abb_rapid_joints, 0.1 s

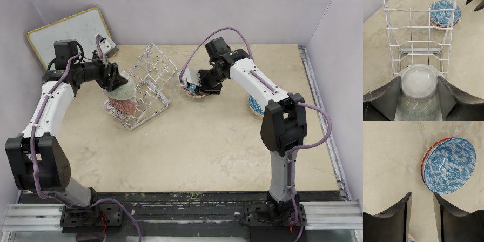R joints 24 119 106 -54 -19 -76, 435 -82 127, 19 45 -87, 94 17 29, 31. L joints 3 89 76 -26 48 31, 415 214 236, 55 -71 -43, -79 -61 1, 52. Camera -165 15 963, 48 -1 -87, 0 -100 1
T_ROB_R: MoveAbsJ [23.7,118.8,105.6,-54.0,-18.9,-76.1], vmax, fine, tool0;
T_ROB_R: g_MoveTo 31.4;
T_ROB_L: MoveAbsJ [2.9,89.2,76.0,-25.6,47.7,30.8], vmax, fine, tool0;
T_ROB_L: g_MoveTo 52.5;

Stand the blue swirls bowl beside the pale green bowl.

T_ROB_R: MoveAbsJ [23.8,121.0,103.2,-48.0,-19.4,-75.9], vmax, fine, tool0;
T_ROB_R: g_MoveTo 31.6;
T_ROB_L: MoveAbsJ [2.1,88.4,71.3,-19.5,45.6,31.1], vmax, fine, tool0;
T_ROB_L: g_MoveTo 12.1;
